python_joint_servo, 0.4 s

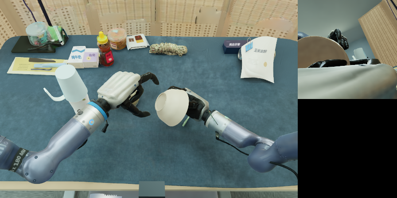R joints 49 -106 -5 -55 -90 64 112, 393 -29 172, -4 82 57, 91 27 -32, 2, tips -9 99 105, -25 109 134, -35 75 101, -46 77 80, -64 76 77. L joints -38 -91 -10 -115 71 70 30, 343 18 227, 5 -82 -57, 88 -23 42, 80, tips 5 76 139, 16 146 146, 28 73 100, 37 82 77, 52 86 66. Camera 3 -3 715, 57 4 -82, 6 -100 -1
right.servo_j([0.853, -1.845, -0.079, -0.963, -1.565, 1.110, 1.959])
right.gripper.move(0.002)
right.move_thumb(-0.009, 0.099, 0.105)
right.move_index(-0.025, 0.109, 0.134)
right.move_middle(-0.035, 0.075, 0.101)
right.move_ring(-0.046, 0.077, 0.080)
right.move_little(-0.064, 0.076, 0.077)
left.servo_j([-0.662, -1.582, -0.182, -2.003, 1.232, 1.220, 0.524])
left.gripper.move(0.080)
left.move_thumb(0.005, 0.076, 0.139)
left.move_index(0.016, 0.146, 0.146)
left.move_middle(0.028, 0.073, 0.100)
left.move_ring(0.037, 0.082, 0.077)
left.move_little(0.052, 0.086, 0.066)

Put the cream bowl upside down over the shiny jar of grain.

right.servo_j([0.854, -1.844, -0.079, -0.965, -1.566, 1.110, 1.957])
right.gripper.move(0.000)
right.move_thumb(-0.009, 0.099, 0.106)
left.servo_j([-0.698, -1.703, -0.192, -1.905, 1.209, 1.215, 0.537])
left.gripper.move(0.043)
left.move_thumb(0.004, 0.082, 0.134)
left.move_index(0.017, 0.138, 0.147)
